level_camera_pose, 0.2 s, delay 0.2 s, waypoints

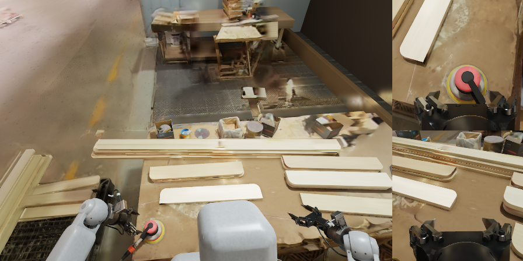R 469 999 430, -36 60 71, 90 1 44, 88. L -301 1032 382, 38 91 18, 35 3 -94, 88. Camera 1164, -2 71 71, 100 2 0
R617750358464560571590501544088 L425758346538591518535503406088

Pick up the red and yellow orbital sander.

L428759346537592514530502405088
